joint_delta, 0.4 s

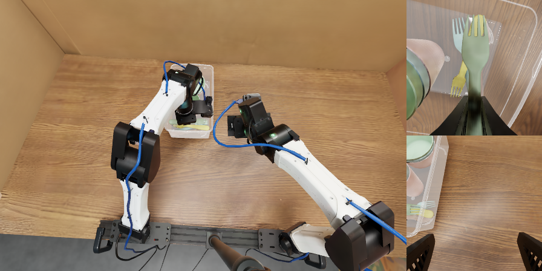R joints 30 89 67 -34 14 19, 373 -79 184, 63 9 -77, 14 -99 0, 90. L joints -17 122 103 -71 2 59, 396 122 107, 0 -4 -100, -97 -23 1, 14. Camera 29 50 862, 38 1 -92, 6 -100 1

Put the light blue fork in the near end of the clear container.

R500500500500500500501 L501556484530498501486
